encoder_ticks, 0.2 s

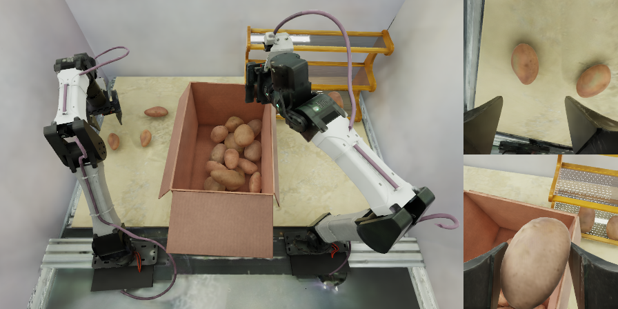R joints 32 77 86 -29 19 11, 370 -130 352, 92 19 -35, 18 -98 -6, 68. L joints 10 141 144 -88 -4 -8, 446 394 106, 6 7 -100, 32 -95 -5, 72. Camera -122 -17 859, 48 -4 -88, -6 -100 1
2410,2927,3021,1714,2267,2176,68,2167,3652,3683,1051,2007,1955,72

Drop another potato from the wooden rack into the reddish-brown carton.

2419,2918,3038,1702,2299,2202,27,2169,3676,3686,1031,2020,1957,71
